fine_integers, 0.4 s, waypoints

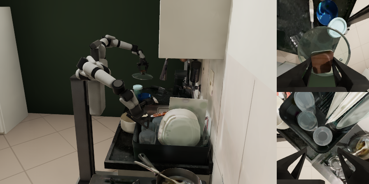R 385 -554 226, 29 29 -91, 71 -71 0, 89. L 294 510 218, 6 -20 -98, -95 -31 1, 51. Camera 499 -1749 847, -10 93 -34, 99 11 0
38498,-55446,22585,-26979,-11201,-5749,8935,29400,51026,21810,24348,-17612,2476,5090

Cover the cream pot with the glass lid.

38500,-55458,22589,-26986,-11208,-5757,8987,31437,36769,22452,22970,-19264,2571,4004
